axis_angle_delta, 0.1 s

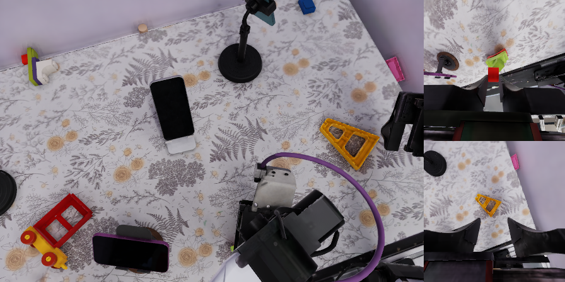R 262 -413 191, 65 -25 -72, -36 -93 0, 71. L 156 -84 132, 27 -7 -96, -44 -90 -6, 24. Camera 150 -6 772, 32 -10 -94, -31 -95 0

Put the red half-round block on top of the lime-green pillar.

right position: 0.0 0.0 0.0; gripper: 7.1
left position: -0.1 -1.0 0.5; rotation: -0.89 -0.24 -0.39 3.9; gripper: 1.1
